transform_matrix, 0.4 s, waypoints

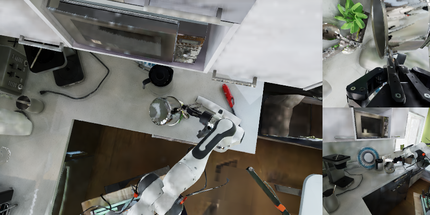R 512 -478 137, 70 61 -37, 4 48 88, 5. Camera 375 -294 1467, 13 -4 -99, -29 -96 0
matrix: -0.714 0.042 0.699 0.512 0.628 0.480 0.613 -0.478 -0.310 0.876 -0.369 0.137; gripper: 0.005

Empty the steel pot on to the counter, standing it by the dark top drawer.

matrix: -0.668 0.112 0.735 0.512 0.705 0.410 0.578 -0.451 -0.236 0.905 -0.353 0.170; gripper: 0.000
